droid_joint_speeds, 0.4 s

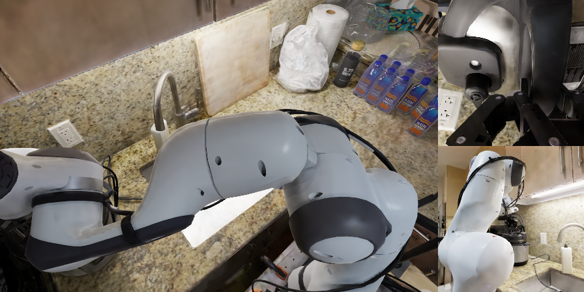R joints 6 14 38 -99 -29 133 43, 574 448 307, 46 12 -88, -27 96 -1, 28. Camera 102 296 889, 44 -40 -80, -67 -74 0

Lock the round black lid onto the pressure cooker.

[0.03, 0.03, -0.03, -0.04, -0.05, 0.05, 0.05, 0.99]
